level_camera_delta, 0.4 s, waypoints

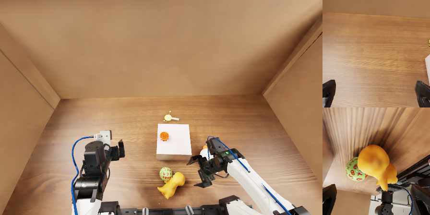R 151 763 200, -59 81 -6, 28 13 -95, 91. L -230 633 300, -8 53 85, 100 0 9, 95. Camera 873, 0 78 63, 100 0 0

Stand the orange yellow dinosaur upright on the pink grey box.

R500500500500500500501 L505498500501504501501
